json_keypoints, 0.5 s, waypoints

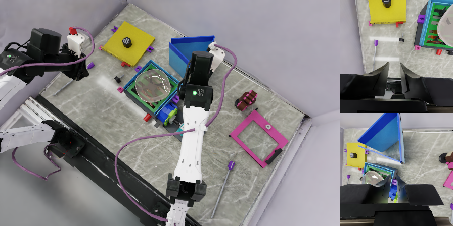R 510 -39 226, 66 29 -70, 17 -96 -23, 19. L 285 331 215, 58 0 -82, -1 -100 0, 35. Camera 201 -149 883, 20 15 -97, 58 -81 0
{"right": {"points": [431.7, -72.8, 309.9, 507.1, -20.0, 230.6, 513.8, -57.0, 221.7]}, "left": {"points": [216.0, 331.3, 312.8, 284.8, 304.0, 214.5, 285.2, 358.6, 214.7]}}

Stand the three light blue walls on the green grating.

{"right": {"points": [474.0, -66.5, 287.8, 571.5, -21.0, 231.2, 580.1, -59.2, 228.9]}, "left": {"points": [216.1, 331.6, 312.9, 285.0, 304.2, 214.7, 285.5, 358.7, 214.9]}}
